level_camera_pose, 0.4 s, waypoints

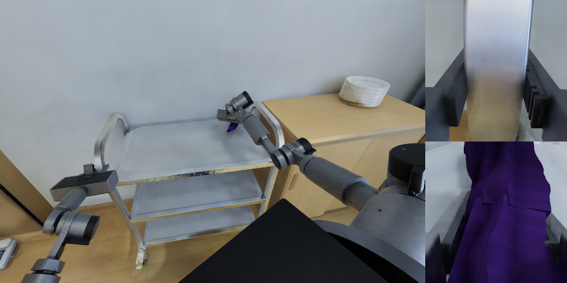R 130 542 883, 21 64 74, 96 1 -28, 27. L -430 511 503, -20 35 91, 98 0 21, 25. Base. Head -37 38. Camera 569, -1 61 79, 100 1 0
R532635471521564574596501472027 L392628376480535591598500521025 B500500500 E500500

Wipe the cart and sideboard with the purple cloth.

R522636467516564575598501479000 L392628376480535592598500521000 E501500
